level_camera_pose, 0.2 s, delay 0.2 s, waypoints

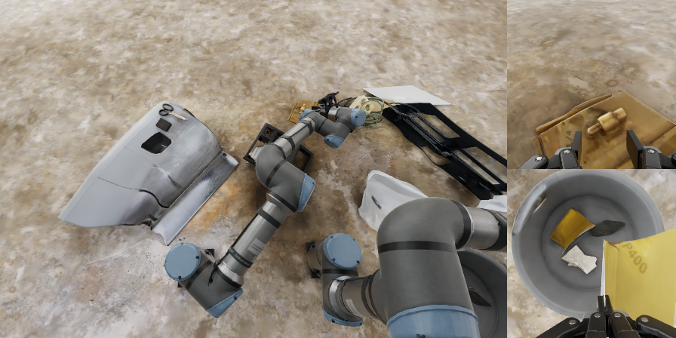R 760 755 -45, 0 100 0, 76 0 -66, 3. L 295 981 881, -49 57 66, 80 0 59, 50. Camera 1047, 0 88 47, 100 0 0
R690689239500600500576500434003 L574745470451557566580500559050

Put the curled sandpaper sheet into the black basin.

R696718240500600500576500435000
